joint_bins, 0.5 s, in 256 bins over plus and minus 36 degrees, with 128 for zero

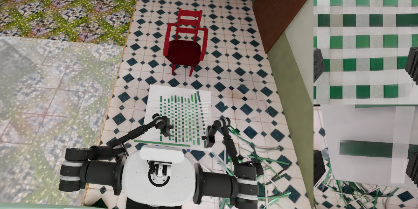R joints -76 61 73 -105 35 115 -67, 388 -379 43, -12 -1 -99, 99 0 -12, 80. L joints -108 -108 145 -75 -17 77 30, 458 -76 38, 3 -44 -90, -100 -5 -1, 80. Camera -126 18 1465, 50 3 -87, 9 -100 3

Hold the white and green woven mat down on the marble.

128 128 127 129 129 127 125 255 128 128 128 128 128 128 128 255
